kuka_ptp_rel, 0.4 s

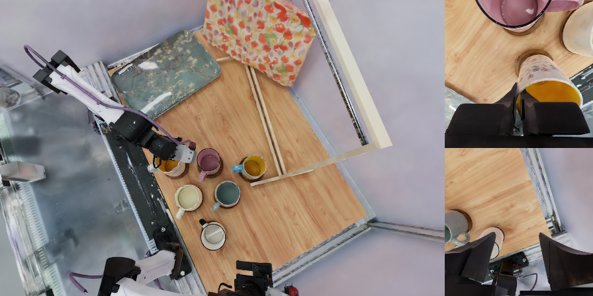R joints -38 73 75 -63 -7 -11, 226 -465 214, 45 -20 -87, -42 -91 -1, 79. L joints -62 92 71 -46 -11 -15, 178 13 123, 35 -27 -90, -70 -71 -6, 7. Camera 253 -221 931, 11 20 -97, 89 -46 0

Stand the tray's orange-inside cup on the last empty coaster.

R: GRIP(80.2)
L: PTP_REL {A1 -0.06, A2 0.10, A3 -2.83, A4 2.43, A5 -0.14, A6 0.02}
L: GRIP(0.0)
